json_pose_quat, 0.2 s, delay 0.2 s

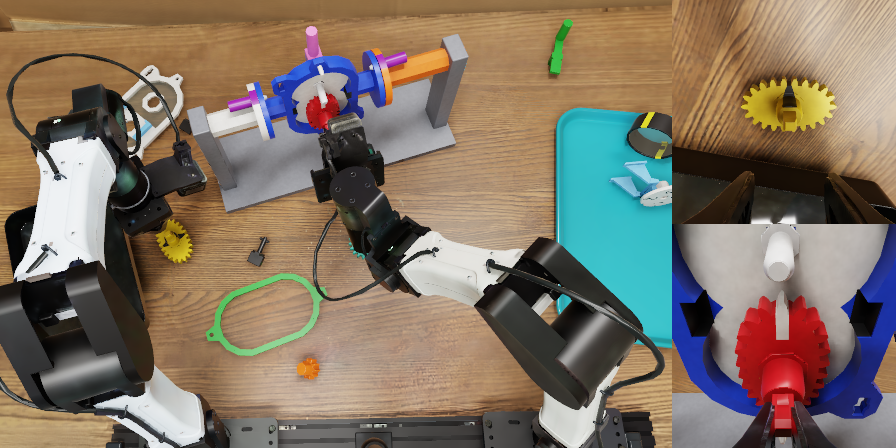R 431 59 157, 93 28 -24, 28 -96 0, 10. L 323 330 119, -1 0 -100, -85 -52 1, 35. Camera 30 42 908, 33 2 -94, -2 -100 -2
{"right": {"position": [0.431, 0.059, 0.157], "rotation": [0.088, -0.779, -0.113, -0.610], "gripper": 0.010}, "left": {"position": [0.323, 0.330, 0.119], "rotation": [0.001, 0.873, -0.488, -0.007], "gripper": 0.035}}

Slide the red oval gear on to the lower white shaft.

{"right": {"position": [0.430, 0.061, 0.157], "rotation": [0.091, -0.778, -0.116, -0.610], "gripper": 0.032}, "left": {"position": [0.322, 0.330, 0.093], "rotation": [0.003, 0.873, -0.488, -0.001]}}
